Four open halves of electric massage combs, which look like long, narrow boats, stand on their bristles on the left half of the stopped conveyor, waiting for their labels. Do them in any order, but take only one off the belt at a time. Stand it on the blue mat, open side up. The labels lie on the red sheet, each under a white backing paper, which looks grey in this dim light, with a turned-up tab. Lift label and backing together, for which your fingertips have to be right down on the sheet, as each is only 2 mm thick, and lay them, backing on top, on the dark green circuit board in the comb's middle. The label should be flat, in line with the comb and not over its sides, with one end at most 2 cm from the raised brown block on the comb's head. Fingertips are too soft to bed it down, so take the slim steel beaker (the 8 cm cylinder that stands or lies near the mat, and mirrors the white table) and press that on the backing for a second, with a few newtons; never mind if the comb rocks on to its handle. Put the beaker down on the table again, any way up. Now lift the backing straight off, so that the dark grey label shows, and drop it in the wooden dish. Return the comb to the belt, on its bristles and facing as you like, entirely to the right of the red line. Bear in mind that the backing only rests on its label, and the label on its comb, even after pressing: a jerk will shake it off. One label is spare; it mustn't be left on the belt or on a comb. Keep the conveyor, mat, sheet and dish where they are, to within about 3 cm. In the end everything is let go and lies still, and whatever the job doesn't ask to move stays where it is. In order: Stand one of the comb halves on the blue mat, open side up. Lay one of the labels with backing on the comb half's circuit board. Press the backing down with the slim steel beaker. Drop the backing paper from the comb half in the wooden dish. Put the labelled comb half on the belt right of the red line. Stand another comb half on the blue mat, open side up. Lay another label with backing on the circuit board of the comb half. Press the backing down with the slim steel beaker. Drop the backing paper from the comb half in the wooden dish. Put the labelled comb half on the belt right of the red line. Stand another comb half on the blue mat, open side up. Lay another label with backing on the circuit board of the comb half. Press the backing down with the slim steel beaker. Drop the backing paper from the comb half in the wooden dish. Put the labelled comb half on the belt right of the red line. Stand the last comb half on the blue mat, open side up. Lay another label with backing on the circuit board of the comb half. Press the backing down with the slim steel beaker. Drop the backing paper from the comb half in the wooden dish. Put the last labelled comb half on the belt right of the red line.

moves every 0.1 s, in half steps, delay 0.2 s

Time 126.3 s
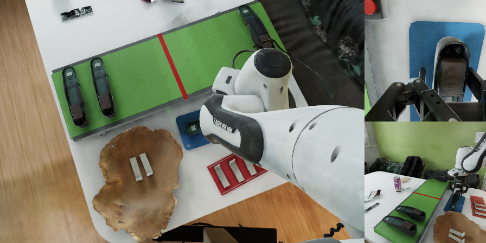C576 R541706309499600500533500406053e544556229

R500498497500502497460
R500498497498502499460
R500480497498502499460
R500464497
R500428497
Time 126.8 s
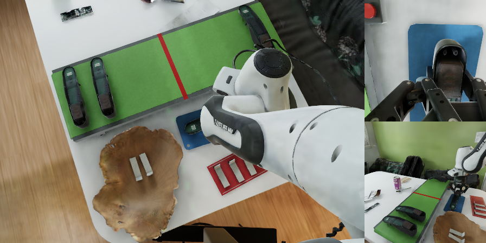C576 R541706309500600500532500405040e544555229

R498396496
R497376495500520500490
R493366492500540500490
R491372493500556503490
R489380491500566503490
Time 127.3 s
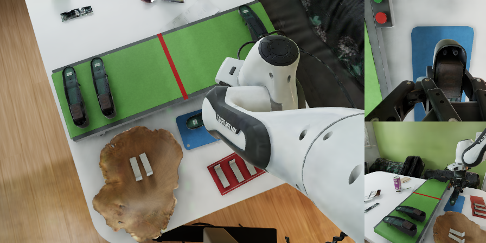C576 R543694310501600500527499404040e543551223

R491402508499570504490
R493420525499572504490
R495446552499572504490
R496466573499572504490
R497484592499572504490
